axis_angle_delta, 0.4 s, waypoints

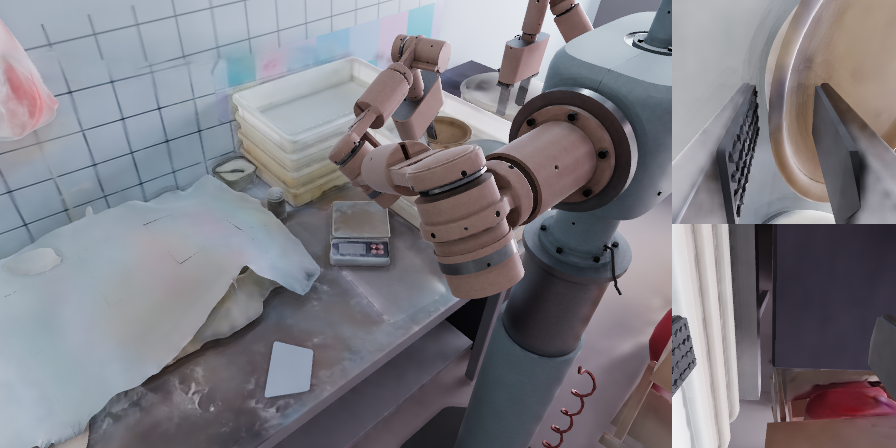R 428 -407 252, 1 1 -100, 4 -100 -1, 82. L 467 -122 233, 9 -49 -87, 15 -86 50, 25. Camera -238 761 898, 59 -48 -65, -63 -77 0

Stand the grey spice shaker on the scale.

right position: 0.0 0.0 0.0
left position: -0.5 2.5 3.8; rotation: 0.74 0.67 0.10 0.7; gripper: 3.1
